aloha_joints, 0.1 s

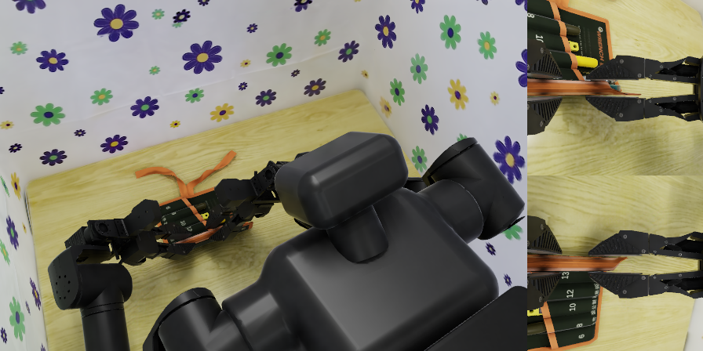R joints -20 -21 54 -133 37 75 66, 358 62 76, 24 54 -81, 97 -14 19, 21. L joints -4 32 -4 -114 -16 12 -89, 368 130 76, 5 -69 -72, -97 13 -20, 21. Camera -203 281 1108, 50 -31 -81, -53 -85 0
[-0.065, 0.561, -0.077, -1.995, -0.271, 0.205, -1.560, 0.20, -0.354, -0.372, 0.943, -2.323, 0.643, 1.305, 1.153, 0.20]

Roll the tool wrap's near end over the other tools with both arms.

[-0.203, 0.587, -0.174, -1.931, -0.236, 0.351, -1.629, 0.10, -0.426, -0.337, 0.870, -2.246, 0.562, 1.346, 1.266, 0.10]
